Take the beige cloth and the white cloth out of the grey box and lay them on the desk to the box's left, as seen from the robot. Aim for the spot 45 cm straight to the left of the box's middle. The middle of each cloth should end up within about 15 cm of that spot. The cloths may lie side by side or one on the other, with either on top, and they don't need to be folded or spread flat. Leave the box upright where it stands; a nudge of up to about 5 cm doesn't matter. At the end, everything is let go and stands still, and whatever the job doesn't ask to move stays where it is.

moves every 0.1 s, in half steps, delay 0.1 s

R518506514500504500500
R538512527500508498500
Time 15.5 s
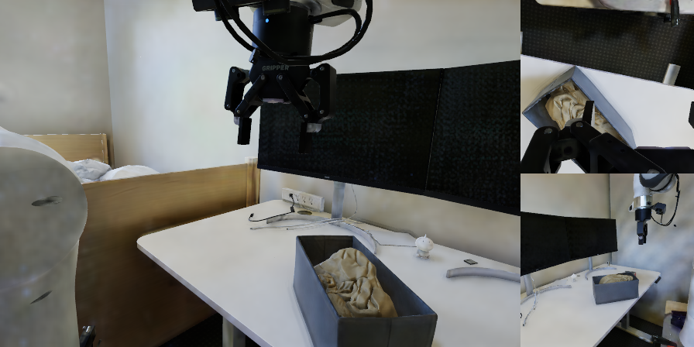C511 R505513345494600499416495554088e413450275

R565522548500516498489
R587528563500522498489
R609534579500528500483
R623538591500532500492
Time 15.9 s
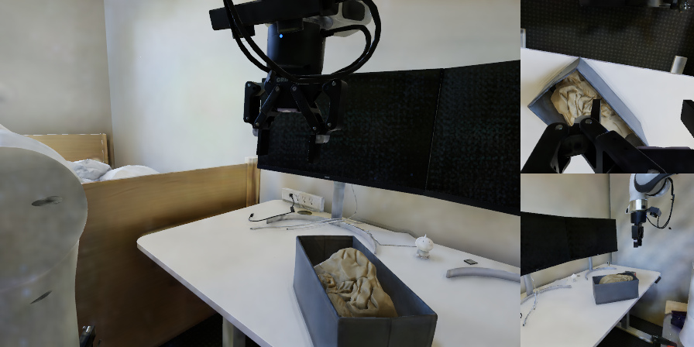C511 R512517350496600500419497558077e418446280

R634548599498534500483
R639558603498534500491
R634570601498534498484
R632580598498536498492
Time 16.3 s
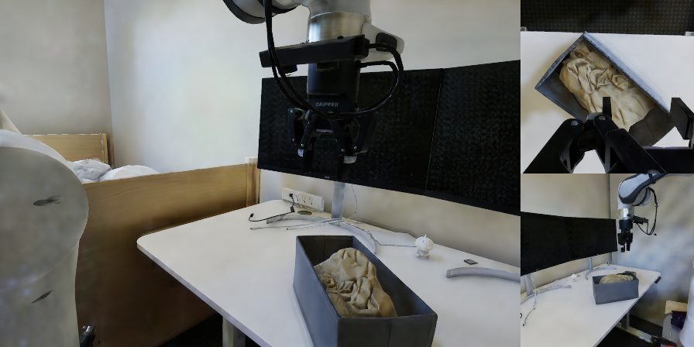C511 R529525363498600501428498570058e432439295

R616588586498534498487
R603590575498532498494
R582586560498528498488
R569580549500526498493
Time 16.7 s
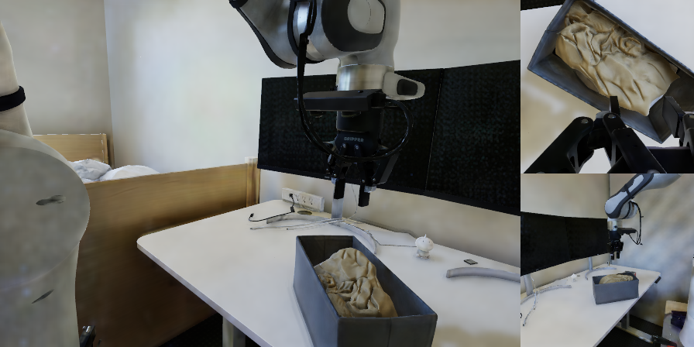C511 R544538374499600500440499580045e447436312

R551568538502522498492
R540556529502518498500
R527532521502514498500
R518512516502510498500
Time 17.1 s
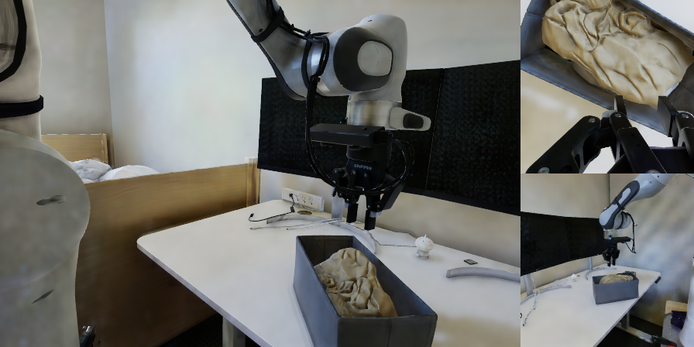C511 R550550378499600499447500585036e455438321

R514498514502506498500
R510492513504504497500
R509490511504504497500
R507494509
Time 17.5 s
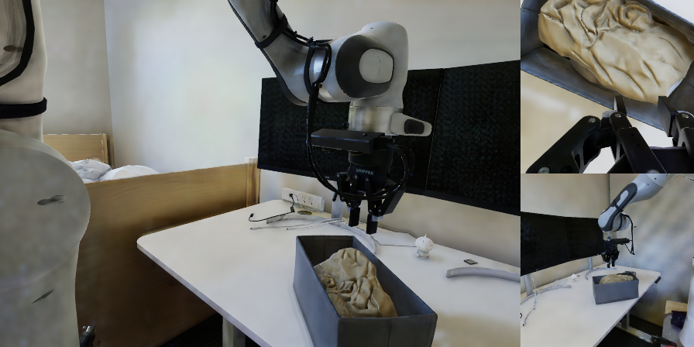C511 R551551379499600499449500586036e457439323

R503496506
hold
hold
hold
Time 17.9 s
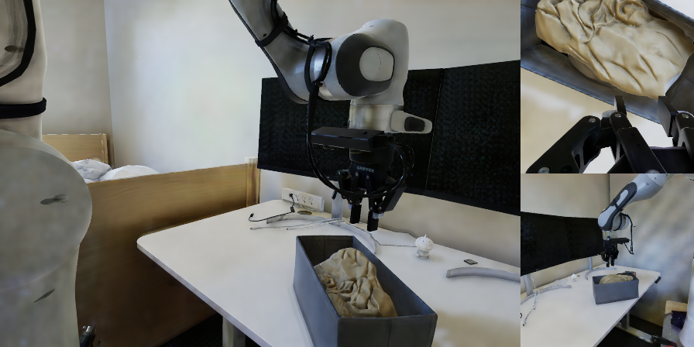C511 R552550380500600500450500587036e457439323

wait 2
R499522492500506500500
R496542486500512500500
R495572478500516500500
R491592475498520500500
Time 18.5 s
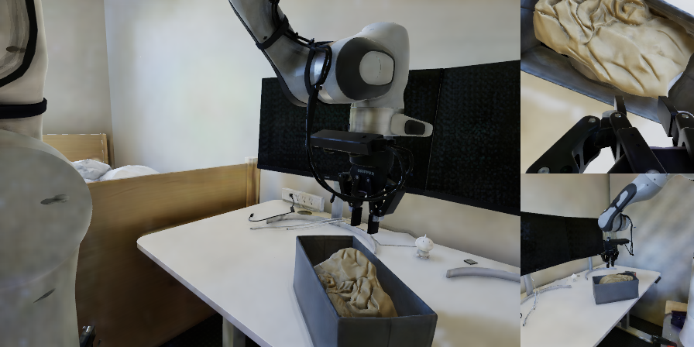C511 R552553379500600500453500588036e458439324

R491594479498516500500
R492590485500510500500
R495570491
R495552493
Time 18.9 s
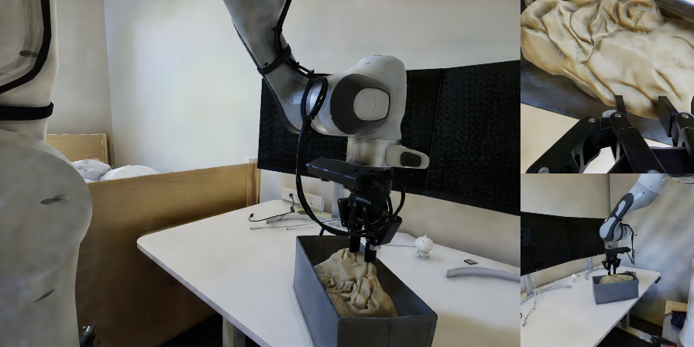C511 R552566377500600500460500592036e461440327

R495532495
R495520495
R493520493498498502464
R493522491498496502464
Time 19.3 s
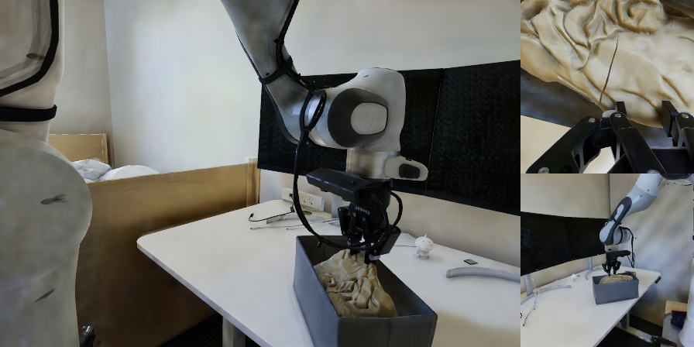C511 R552569377501600501461500592035e463441329

R493522491498496502466
R493522491498496502476
R493516493498496502484
R491512493500496502488
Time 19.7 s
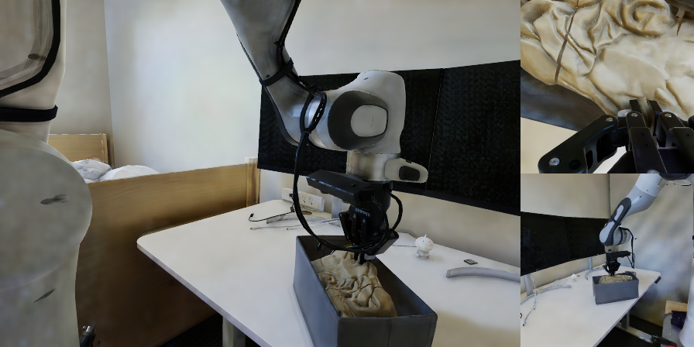C511 R552570377501600500461500592012e463441330

R491500493500496502489
R491490493500496502489
R491468493500496502489
R491446493
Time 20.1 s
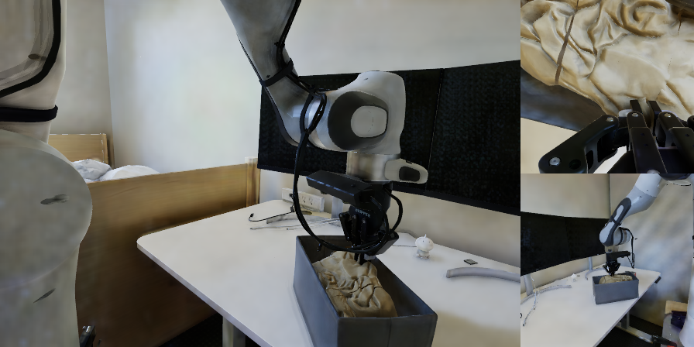C511 R552570377501600500461500592011e463441329

R491414493
R491384493
R493354491
R492334489
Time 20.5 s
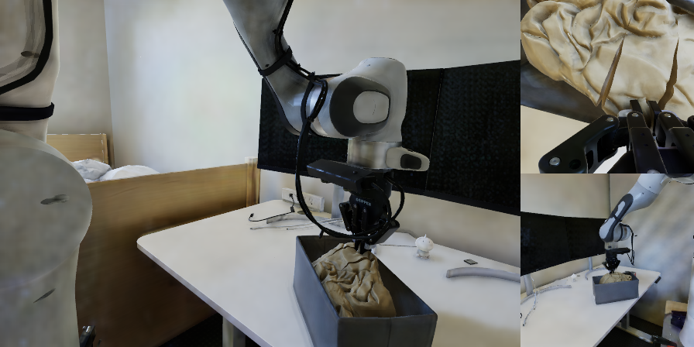C511 R552563378500600501460499592011e461440326

R492330487
R494334485
R494352483
R494366483494504499490
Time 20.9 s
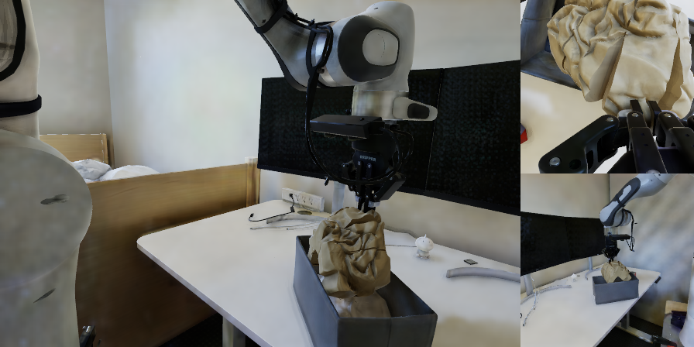C511 R552543378500600502458498591011e454438319

R494406485494504499490
R494438485494504499490
R494464485494502501490
R496476484494502501490
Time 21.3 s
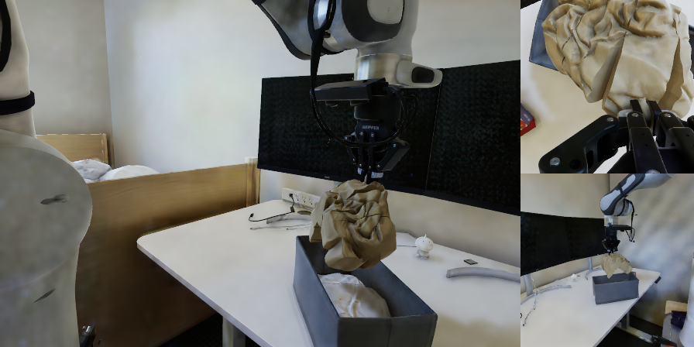C511 R552531378500600503459497591011e451437316

R496476486494502501490
R496476486494502501490
R498476488
R499482492
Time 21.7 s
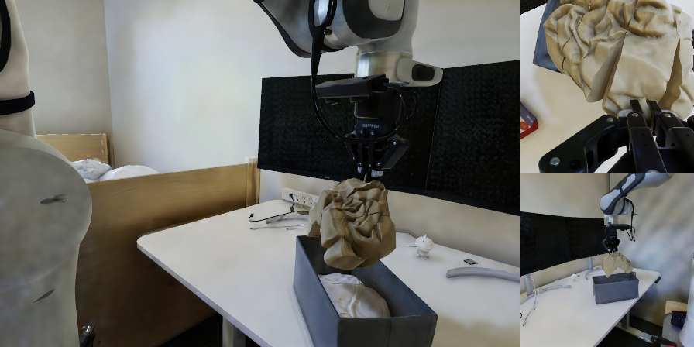C511 R551530377499600501459499591011e451437316

R499488494
R497496496
hold
hold
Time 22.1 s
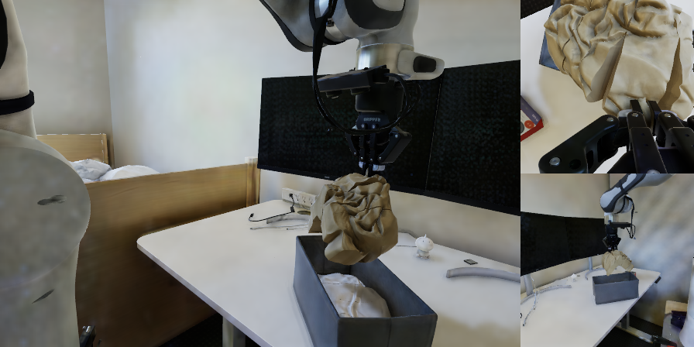C511 R551528376500600500460500592011e451437315

hold
hold
hold
hold
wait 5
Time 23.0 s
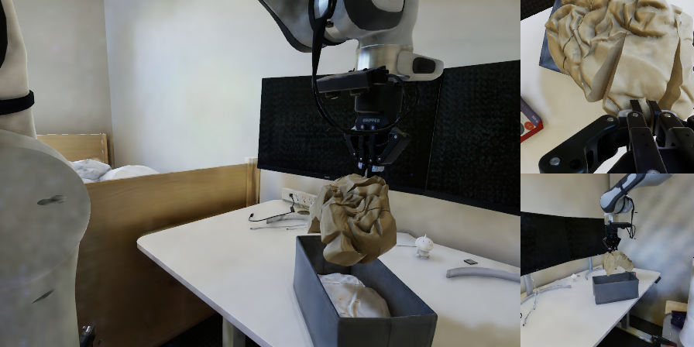C511 R551529376499600500460500591011e451437315

hold
R484498518500504498490
R466496537500506498490
R440494562500510498490
R420492579502512498490
R398490598502514500490
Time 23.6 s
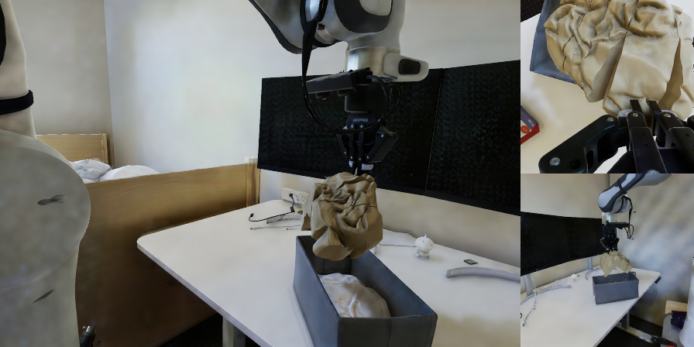C511 R546528381499600499463500593011e449437315

R385488608502516500490
R374490617502520500490
R367492622502522502490
R363498625502522502490
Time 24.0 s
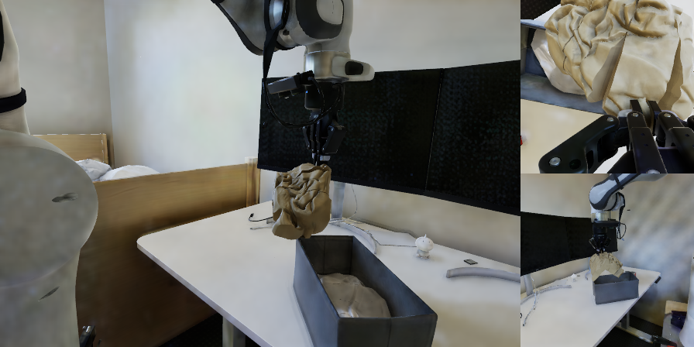C511 R530527398501600499471501596011e446436316

R361504625503522504490
R363512627503522504490
R368520628503524504490
R374532633503524504490
